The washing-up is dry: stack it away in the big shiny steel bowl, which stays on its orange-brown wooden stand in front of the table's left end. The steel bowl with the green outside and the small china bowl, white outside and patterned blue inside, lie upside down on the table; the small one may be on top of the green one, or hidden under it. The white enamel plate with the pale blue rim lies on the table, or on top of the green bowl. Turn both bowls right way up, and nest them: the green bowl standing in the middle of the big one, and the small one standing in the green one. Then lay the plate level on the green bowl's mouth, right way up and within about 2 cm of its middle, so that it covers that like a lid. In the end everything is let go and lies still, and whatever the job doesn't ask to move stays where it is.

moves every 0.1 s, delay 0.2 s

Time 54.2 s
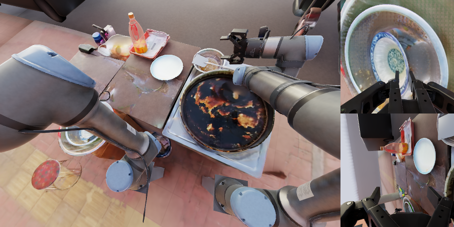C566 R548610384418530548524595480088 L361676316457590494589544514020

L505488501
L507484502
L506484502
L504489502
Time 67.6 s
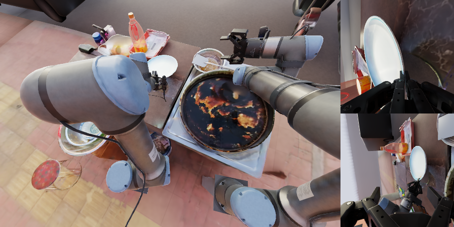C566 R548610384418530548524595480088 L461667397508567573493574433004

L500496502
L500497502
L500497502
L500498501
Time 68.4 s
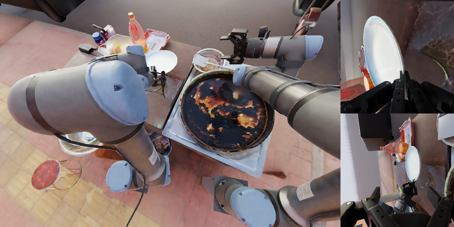C566 R548610384418530548524595480088 L461664398508567574493574434004

L485499496499495499497
L445497483497482499497
L391494459495462498497
L351491427495445499497
L396493443497460499497
L395492421498455500497
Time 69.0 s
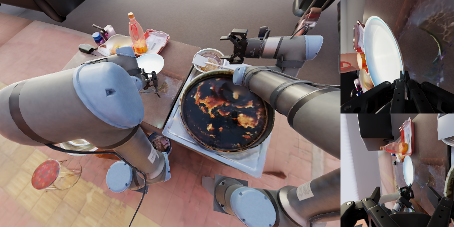C566 R548610384418530548524595480088 L437662388487570570514572432004

L392490392499447500497
L404490403500453501497
L429489399501456502497
L443489393501456504497
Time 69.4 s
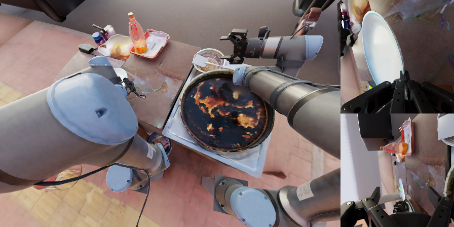C566 R548610384418530548524595480088 L390658350444571543557570457004

L451490404501461503497
L474493429501473504497
L486496453501482502497
L488496460500485502497
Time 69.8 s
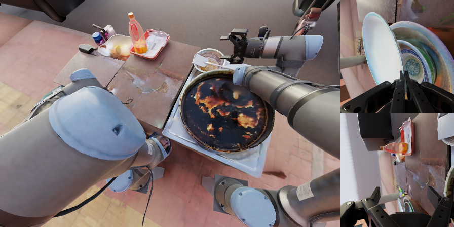C566 R548610384418530548524595480088 L376655321429568518566573484003

L497499491500496500497
hold
hold
hold
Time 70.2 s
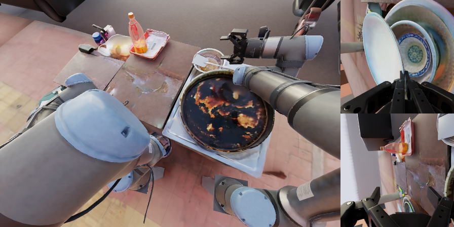C566 R548610384418530548524595480088 L373654311426567508567574493003

hold
L499511500
L499536501
L500557500
L501553498
L501528498
L501508499
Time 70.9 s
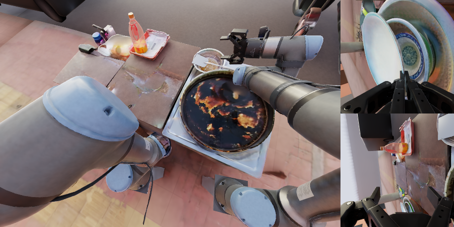C566 R548610384418530548524595480088 L372667311426567508567574493003

hold
hold
hold
hold
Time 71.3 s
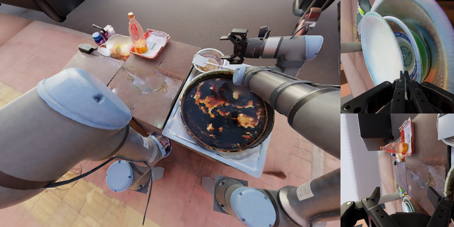C566 R548610384418530548524595480088 L373672311426567508567574493003

L500500499500500500521
L500500500500500500522
L500500500500500500521
L500500501500500500509
hold
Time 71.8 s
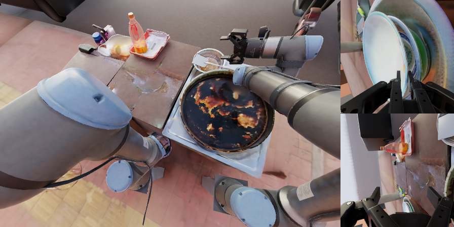C566 R548610384418530548524595480088 L373672311426567508567574493025

hold
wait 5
L500501499499500493500
L501503499498500485500
L501503499498500479500
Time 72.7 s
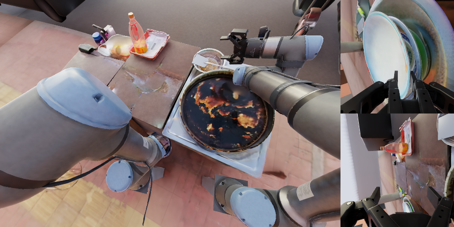C566 R548610384418530548524595480088 L373672311427568508568573492024

L502504500498500479500
L502503500498500479500
L502504500497500479500
L502503500497500479500
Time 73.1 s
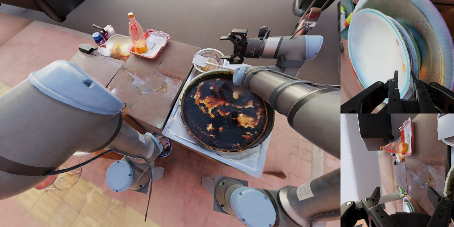C566 R548610384418530548524595480088 L373673311445584506583555491024

L502504500498500479500
L502504500498500479500
L502504499498500478500
L503504499498500478500
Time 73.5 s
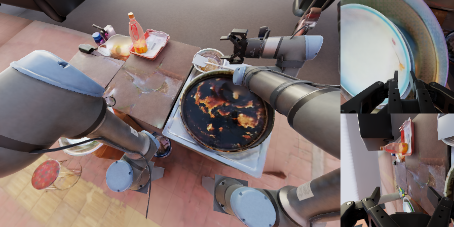C566 R548610384418530548524595480088 L374674311470595503595531490024

L503504499498500479500
L503503500499500487500
L502501500499500494500
L502494500
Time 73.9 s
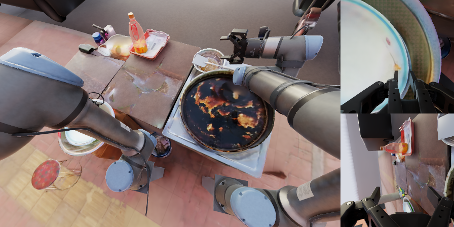C566 R548610384418530548524595480088 L375676311498600500599502489024

L502488500
L502483500
L502487500
L501493500
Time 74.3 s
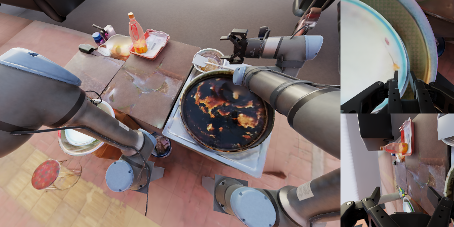C566 R548610384418530548524595480088 L376672311499600500599501489024

L500498500
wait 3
L497490501
L488468503
L479439504
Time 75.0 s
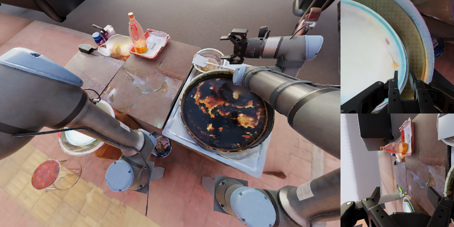C566 R548610384418530548524595480088 L376670311499600500599501489024

L477420503
L483420501
L490442499
L496472499
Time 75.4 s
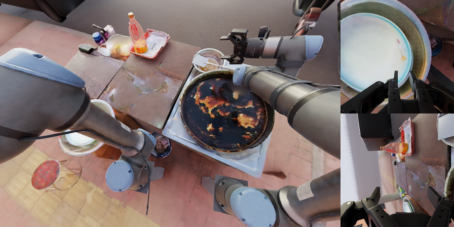C566 R548610384418530548524595480088 L369649312499600500599501489024

L499493499
hold
hold
hold
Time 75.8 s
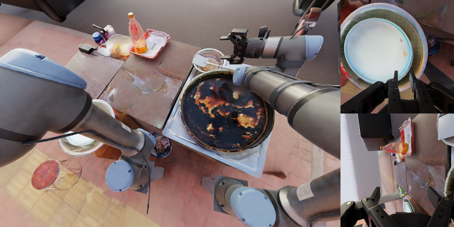C566 R548610384418530548524595480088 L368638312498600500599502489024

L496505505502498501500
L484516520507494502500
L467531539514487504500
L451543556520482504500
L443549565524479504500
L440550568526479503500
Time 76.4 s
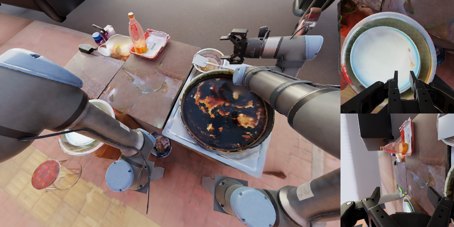C566 R548610384418530548524595480088 L358647323493599514600507503024

L443547565526481502500
L450539557524484500500
L461530545520489499500
L475519528513493499500
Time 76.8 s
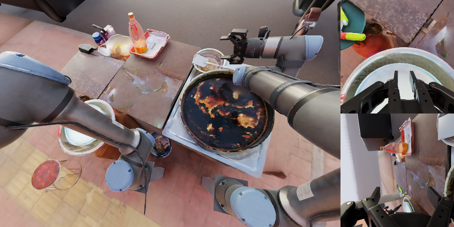C566 R548610384418530548524595480088 L339662344484591539596505527024

L489510512506497500500
L497503503
hold
hold
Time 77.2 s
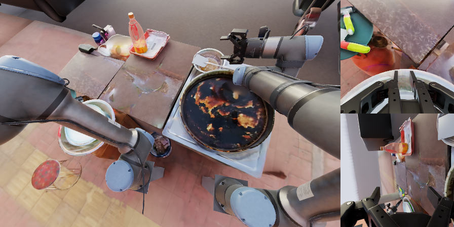C566 R548610384418530548524595480088 L330668354480584551594500535024

hold
L501503498
L502506496
L503507494
L502505495
L502504495
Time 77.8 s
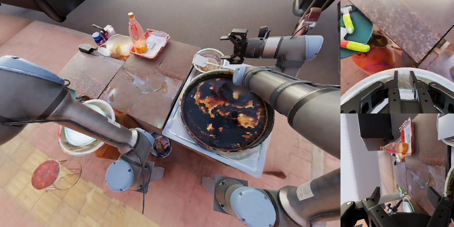C566 R548610384418530548524595480088 L331670353481584551594500535024

L502504496
L502504496
L502503497
L501503497
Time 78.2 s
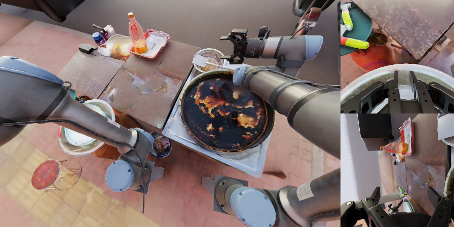C566 R548610384418530548524595480088 L332671351481584551594500535024

L501502497
L501502497
L502502497
L501503497
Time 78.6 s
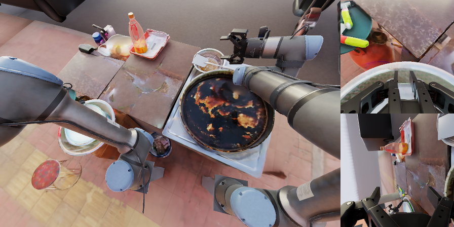C566 R548610384418530548524595480088 L332672350481584551594500535024

L501502497499500499500
L500502497
L501502498
L501504498
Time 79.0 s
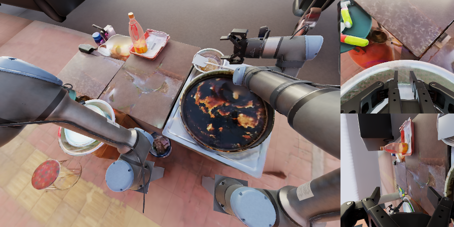C566 R548610384418530548524595480088 L332673350481584551594500535024

L501504498
L501504497
L501503497
L501504497
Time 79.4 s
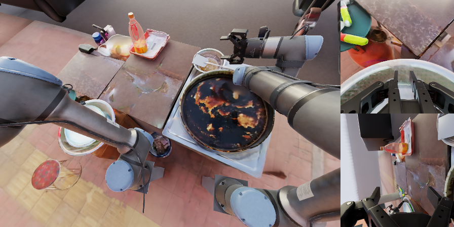C566 R548610384418530548524595480088 L333674349481584551594500535024

L501504497
L501503497
L501503498
L501502499
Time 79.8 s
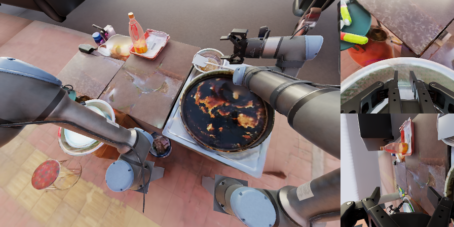C566 R548610384418530548524595480088 L333675348481584551594499535024

L500501499
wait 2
L501495499
L501489499
L500483499499500500500
L499481499
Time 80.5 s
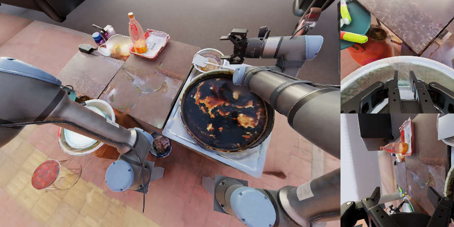C566 R548610384418530548524595480088 L334674348482584550594499535024

L499482499
L500484500499500500500
L500485497498500500500
L502485494497500499500
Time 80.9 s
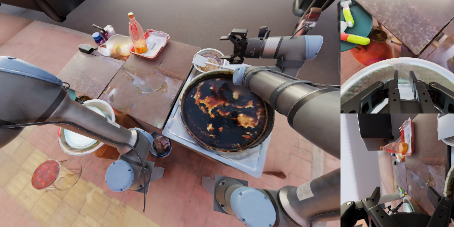C566 R548610384418530548524595480088 L333668347482585550593499535024

L503484493497500499500
L502484492496500499500
L502484492496500500500
L503485492497500500500
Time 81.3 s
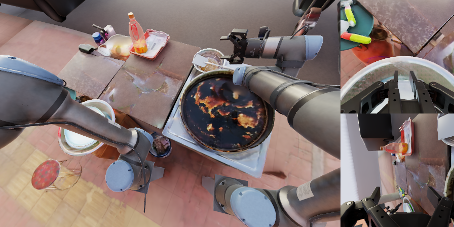C566 R548610384418530548524595480088 L334663345483587546593499536024

L504487492497500499500
L504488490496500498500
L503489488495501498500
L504489487495501499500
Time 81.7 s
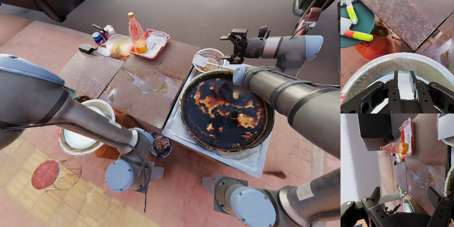C566 R548610384418530548524595480088 L336658341485590541593499536024

L504489487495500499500
L504488488495500499500
L503488488495500499500
L502492493
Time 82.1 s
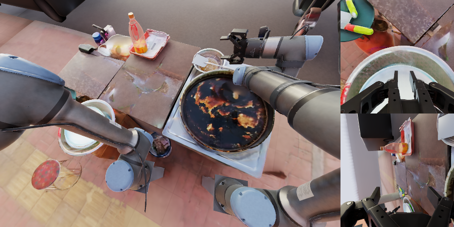C566 R548610384418530548524595480088 L338655336487593535593500536024

L502493492497500499500
L503492491497500499500
L505490487495500498500
L505490487495500499500
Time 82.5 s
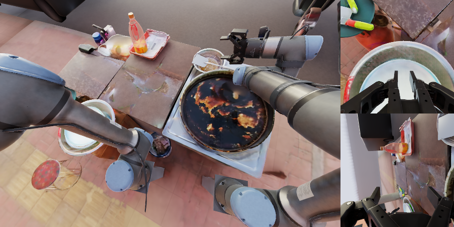C566 R548610384418530548524595480088 L339652333489594531594500535024

L504490487495500498500
L504490487496500499500
L504490487496500498500
L504490487495500499500
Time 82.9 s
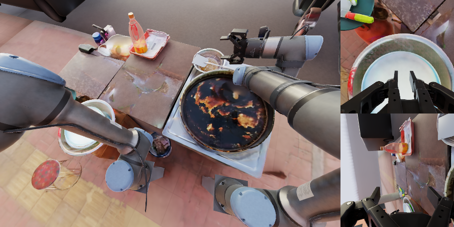C566 R548610384418530548524595480088 L341649328491596525594500535024

L504490487495500498500
L504490487495500499500
L505490488495500498500
L505490487495500499500
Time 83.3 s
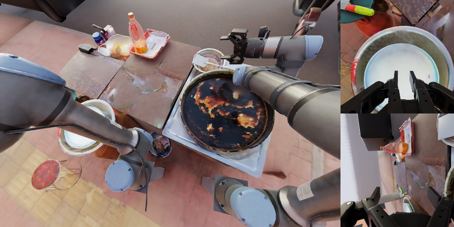C566 R548610384418530548524595480088 L342646323494598519594499535024

L505490488495500499500
L505491488495500499500
L504490488495500498500
L504490488496500498500
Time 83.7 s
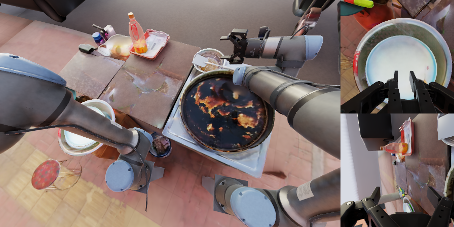C566 R548610384418530548524595480088 L344643318495599512593500536024

L505490487496500498500
L505490487495500499500
L505490487495500499500
L504490487495500499500
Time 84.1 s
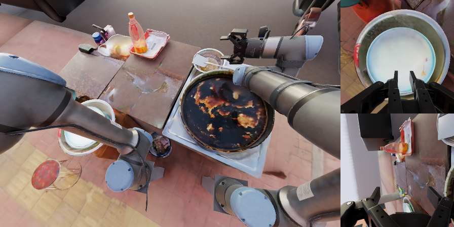C566 R548610384418530548524595480088 L346640313498600506593499536024

L504490488495500498500
L502493492497500499500
L501497497
hold
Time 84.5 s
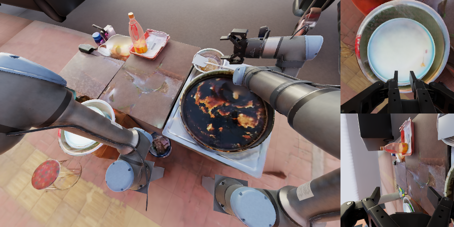C566 R548610384418530548524595480088 L348637309500600500593500536024

hold
hold
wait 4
L499504497500496500540
L499509493501491499540
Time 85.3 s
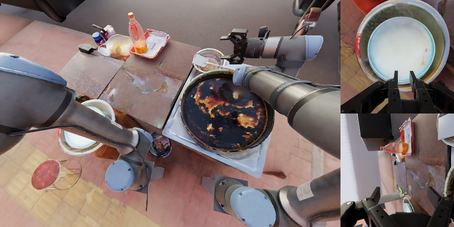C566 R548610384418530548524595480088 L348637309500600500593500536024

L499513490501487499540
L499511492501489499533
L499510492501490499520
L499511492502489499507
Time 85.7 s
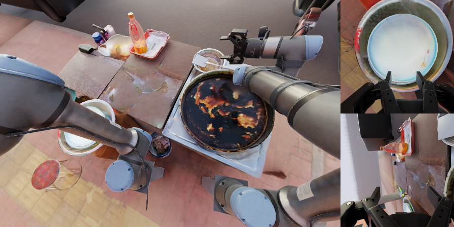C566 R548610384418530548524595480088 L347640306501600501588499547063

L499513490502487499500
L499511492501489500500
L499510492501489499500
L499511492501489499500
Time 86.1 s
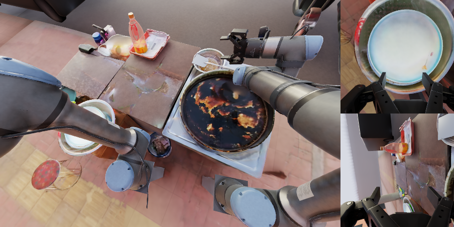C566 R548610384418530548524595480088 L347645303502600503581497559071

L498513490501487499500
L499511492501490499500
L499510492501489499500
L499511492502489499500
